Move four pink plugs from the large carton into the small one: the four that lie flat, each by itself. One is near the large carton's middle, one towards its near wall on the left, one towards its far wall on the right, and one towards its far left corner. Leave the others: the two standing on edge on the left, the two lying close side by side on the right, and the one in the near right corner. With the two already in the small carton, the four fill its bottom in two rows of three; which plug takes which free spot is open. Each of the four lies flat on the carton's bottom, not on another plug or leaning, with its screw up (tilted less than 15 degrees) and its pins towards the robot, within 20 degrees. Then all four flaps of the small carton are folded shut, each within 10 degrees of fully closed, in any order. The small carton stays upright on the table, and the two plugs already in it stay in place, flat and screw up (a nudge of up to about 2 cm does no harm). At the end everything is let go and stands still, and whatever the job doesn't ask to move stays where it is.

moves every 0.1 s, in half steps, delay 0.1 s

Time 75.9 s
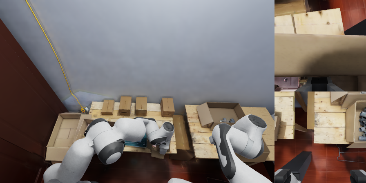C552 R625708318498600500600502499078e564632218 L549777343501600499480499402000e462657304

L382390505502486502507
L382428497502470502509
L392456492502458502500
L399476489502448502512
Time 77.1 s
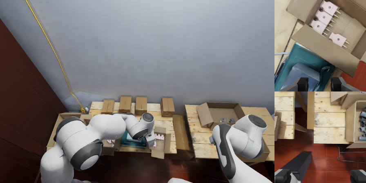C552 R625708318498600500600502499078e564632218 L513762348498600498541499409031e443637293

L406482494508438497509
L406482496508438497514
L404484496506438497509
L406484496506438497513
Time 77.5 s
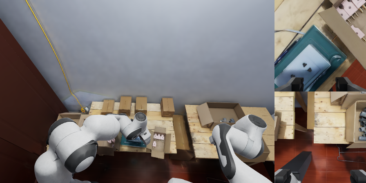C552 R625708318498600500600502499078e564632218 L502762349497600498565500424045e438634291

L406484496508438497509
L408484495508438497511
L408484493508438497507
L408484491506438497506
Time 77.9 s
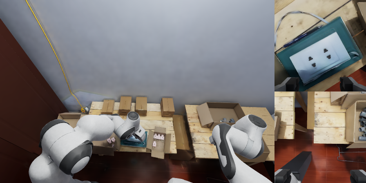C552 R625708318498600500600502499078e564632218 L490762351497600498584502446055e434631288

L410484493506438497500
L410484493506438497500
L410486493508438497500
L412486493508438497500
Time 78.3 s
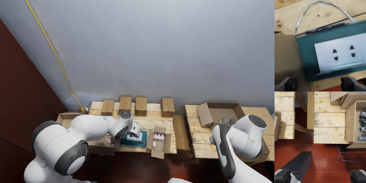C552 R625708318498600500600502499078e564632218 L478762352496600498596503472057e430630286

L412486491508438497500
L414486490506440497500
L414486490506440497500
L414488490506438497500
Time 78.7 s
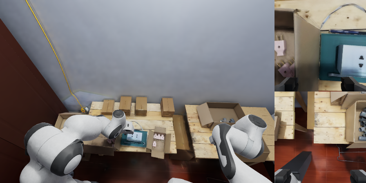C552 R625708318498600500600502499078e564632218 L466762353496600497600504500057e427628285

L414488492508438497500
L416488490508438497500
L416488490508438497500
L420488490508438497500
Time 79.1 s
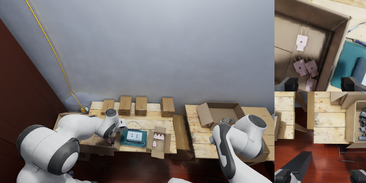C552 R625708318498600500600502499078e564632218 L454762355496600496596505528057e423627284

L422490489508438497500
L428492488506438497500
L433494488506440497500
L436502489506444497500
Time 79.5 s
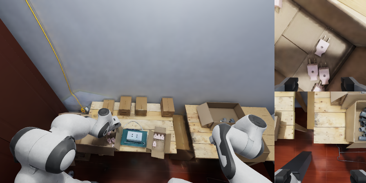C552 R625708318498600500600502499078e564632218 L443763356496600496584506554057e420627283

L438508489508448497500
L454508487508462497500
L468520487506474499500
L484528486506484499500
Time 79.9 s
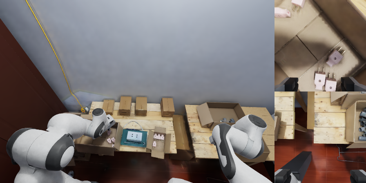C552 R625708318498600500600502499078e564632218 L435764356497600496571505570057e418627284

L492534489506488499500
L493538491504490499500
L493538493504492499500
L493534493504494499500
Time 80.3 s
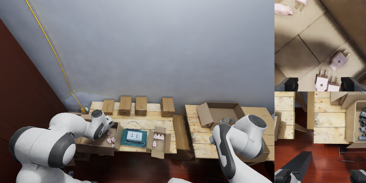C552 R625708318498600500600502499078e564632218 L434767355497600496569504573057e419628286

L495530495504494499500
L495526495
L495526497
L497520496
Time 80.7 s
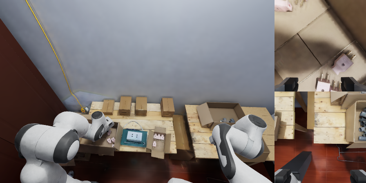C552 R625708318498600500600502499078e564632218 L433771355497600496567505574057e421629289

L498514498
L498510498
L498506500
L498504500
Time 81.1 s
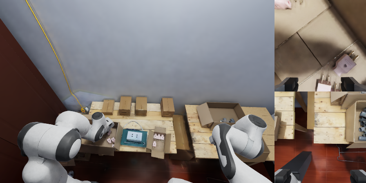C552 R625708318498600500600502499078e564632218 L433773354497600496567505574057e421630291

L498504500
L498504498
L497504494
L497504494
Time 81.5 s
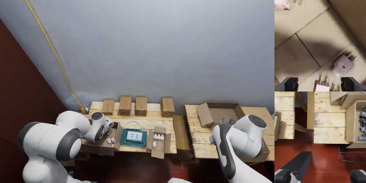C552 R625708318498600500600502499078e564632218 L433773355497600498566503575057e421630291

L497502494
L497498496
hold
hold
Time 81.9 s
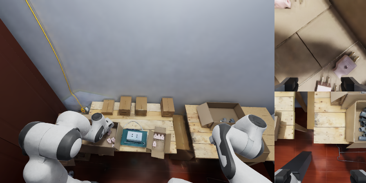C552 R625708318498600500600502499078e564632218 L433773355498600498566503575057e422630292

hold
hold
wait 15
L498516500498512500500
L497528505500522500500
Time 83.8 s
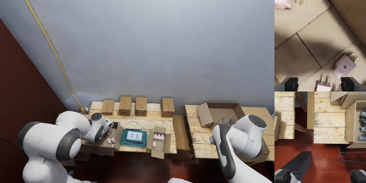C552 R625708318498600500600502499078e564632218 L433773355498600498567503574057e421630291

L497528505500520500500
L499538506500516500500
L501546508500512500500
L503550510500510500500
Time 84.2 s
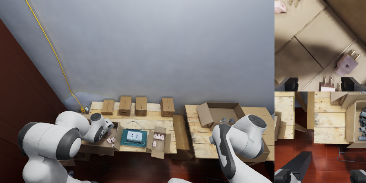C552 R625708318498600500600502499078e564632218 L431774354498600498574503567057e421630292

L505550509
L505548509
L506544511
L508538513
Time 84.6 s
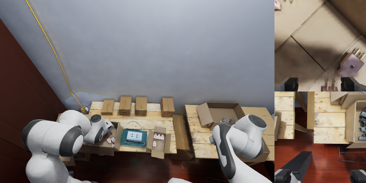C552 R625708318498600500600502499078e564632218 L431777354498600498576503565057e422632295

L508536515
L509534517
L507532517
L507532517
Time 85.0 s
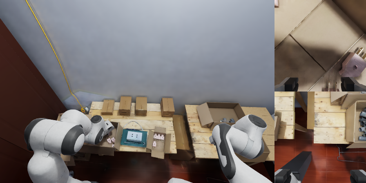C552 R625708318498600500600502499078e564632218 L431779353498600498576503564057e422632297

L507532517
L507532517
L509532519
L509530519
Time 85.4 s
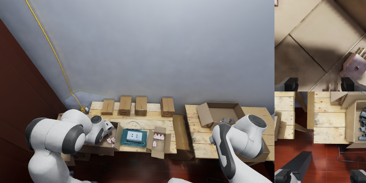C552 R625708318498600500600502499078e564632218 L431780353498600498576503564057e423633298

L509528519
L509528517
L509526517
L506526513
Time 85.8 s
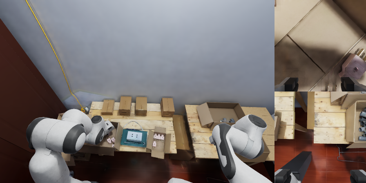C552 R625708318498600500600502499078e564632218 L431780354498600499576502565057e423634299

L503524508
L500516502
L498508500
L497506496
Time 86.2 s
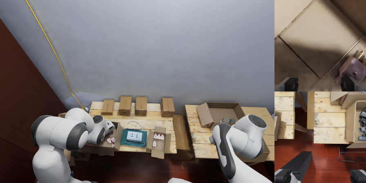C552 R625708318498600500600502499078e564632218 L432783356498600499576502565057e424635302

L497506496
L497506490
L496508484
L491508483
L489508479498504500500
L485508478498508500500
L480508475498512500500
L476508473496518503500
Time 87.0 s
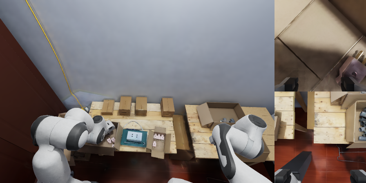C552 R625708318498600500600502499078e564632218 L432783356499600500578501563057e424635302

L469506470496522503500
L463506471496530503500
L457506470496536503500
L455506470496542503500
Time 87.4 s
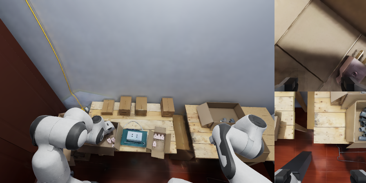C552 R625708318498600500600502499078e564632218 L430783356499600501585501553057e423635302

L455506470494544503500
L455504470495544505500
L457500470495544505500
L459500470495544505500
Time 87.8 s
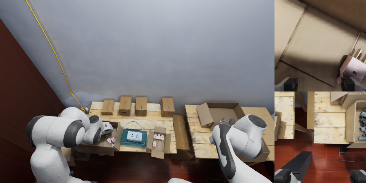C552 R625708318498600500600502499078e564632218 L426783357499600502594501534058e419635303

L459500468494544503500
L459500468494544503500
L461500467494544503500
L468502472496544503500
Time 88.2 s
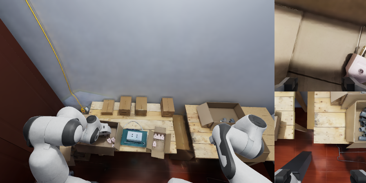C552 R625708318498600500600502499078e564632218 L421783357498600501599502513058e417636304

L475500481498544502500
L480502487500546502500
L480502489500546502500
L480504491500546500500
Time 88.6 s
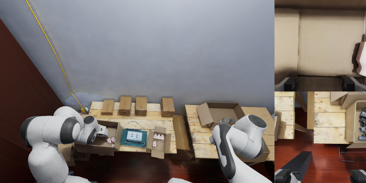C552 R625708318498600500600502499078e564632218 L417785356498600500600502491058e413636305

L481504493500546500500
L481504495500546500500
L479502497500544502500
L482502499500544502500
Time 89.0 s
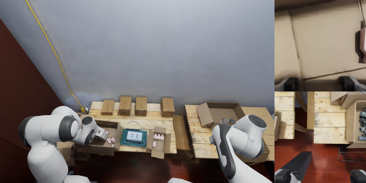C552 R625708318498600500600502499078e564632218 L414786355498600501596502471058e411637306

L480496501500552502500e479498497
L478492501500560502500
L478490503502552502500
L480494501500548502500
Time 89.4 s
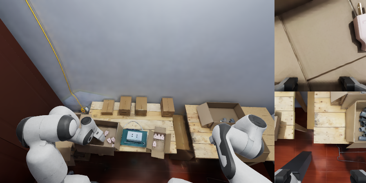C552 R625708318498600500600502499078e564632218 L412786356499600501587502450058e408637306

L484498498500546502500
L487502496500546502500
L487504494500546502500
L491504495500534502500
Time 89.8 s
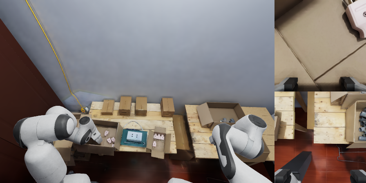C552 R625708318498600500600502499078e564632218 L410786356499600502573502432058e406638306

L492498497500522502500
L494492501502512502500
L496486501502508502500
L500500500500500500500
